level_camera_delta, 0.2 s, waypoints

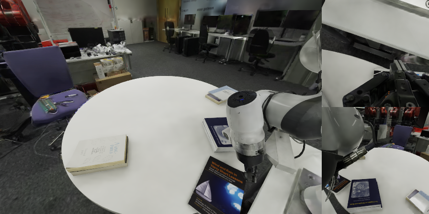R 321 504 222, 33 92 -20, -52 0 -85, 0. Camera 562, -2 60 80, 100 3 0

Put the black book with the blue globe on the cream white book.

R503506499500501500500
